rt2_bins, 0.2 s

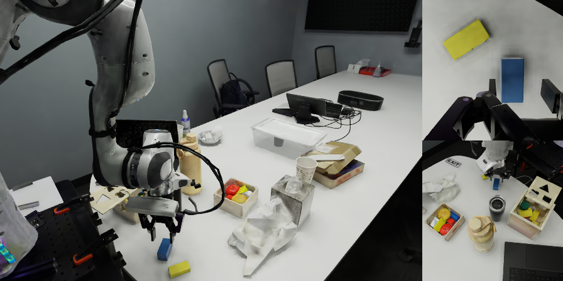R 349 -107 61, -14 -12 -98, -64 77 0, 57. Camera 116 -632 675, 57 69 -45, 76 -65 -2

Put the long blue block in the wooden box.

0 127 127 120 127 128 125 109
